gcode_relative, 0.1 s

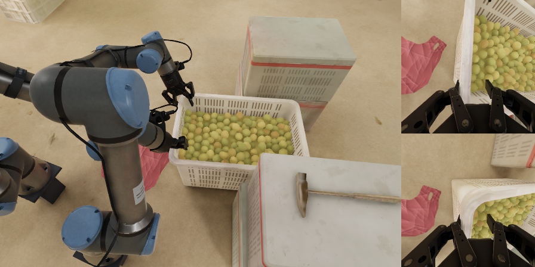R 588 -136 281, -3 -48 -88, 51 -76 40, 57. L 392 -245 284, 46 -13 -88, 52 -76 38, 57. Camera 42 -585 1073, 48 32 -82, 56 -83 0

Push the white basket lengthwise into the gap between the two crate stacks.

T1 G91 G1 X0.1 Y-0.1 Z0.3 A0.0 B0.0 C0.0 S56.4
T2 G91 G1 X0.0 Y0.0 Z0.0 A0.0 B0.0 C0.0 S56.2
